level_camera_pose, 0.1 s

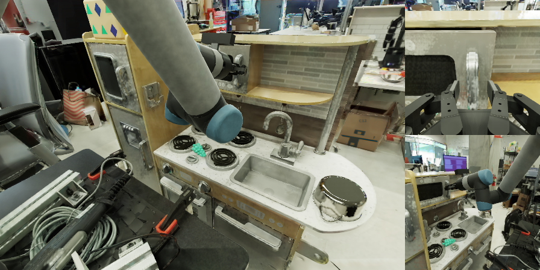R 103 180 676, 55 34 77, 81 0 -58, 42. Camera 514, -3 54 84, 100 5 0
R526545419555534577581500442042

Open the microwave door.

R526545419555534576581500442008
